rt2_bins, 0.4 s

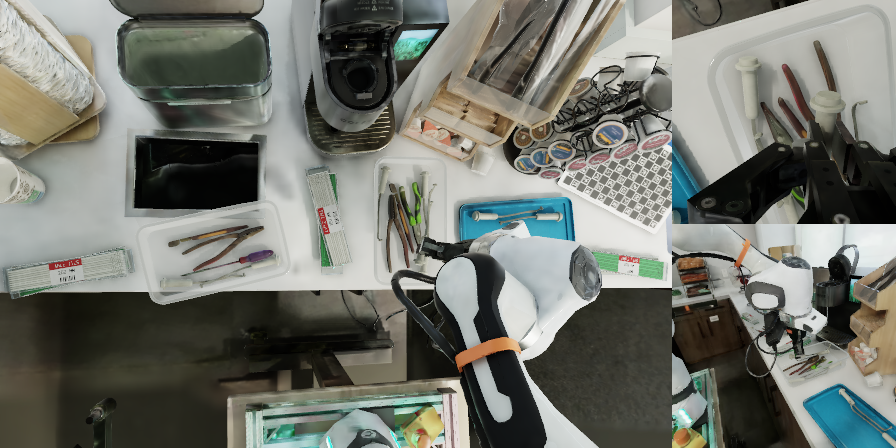R 439 -109 102, 9 24 -97, 32 91 26, 14. Camera 447 205 891, 6 -16 -98, -2 -99 16

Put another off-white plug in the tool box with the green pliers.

0 122 153 107 131 128 164 254
